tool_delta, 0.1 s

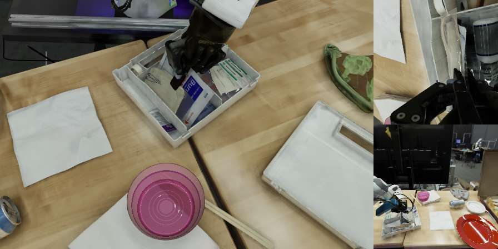R -5 490 339, -43 84 -32, 76 53 38, 9. Camera 554, 2 89 45, 100 -2 0

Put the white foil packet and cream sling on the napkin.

R498504495499498500491
